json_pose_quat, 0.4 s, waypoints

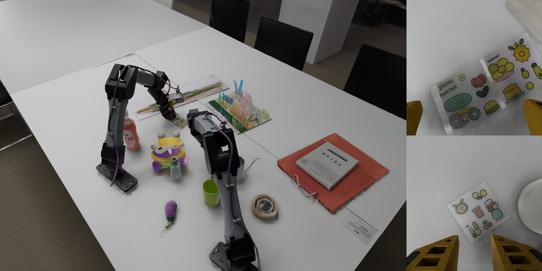R 339 31 67, 45 -22 -87, -44 -90 0, 27. L 442 391 39, 35 -31 -88, -62 -79 3, 93. Camera -357 -445 956, 57 45 -69, 62 -78 0
{"right": {"position": [0.339, 0.031, 0.067], "rotation": [0.058, 0.941, -0.221, 0.252], "gripper": 0.027}, "left": {"position": [0.442, 0.391, 0.039], "rotation": [0.095, 0.918, -0.313, 0.225], "gripper": 0.093}}

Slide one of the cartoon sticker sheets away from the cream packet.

{"right": {"gripper": 0.025}, "left": {"position": [0.442, 0.390, 0.064], "rotation": [0.094, 0.903, -0.345, 0.238]}}
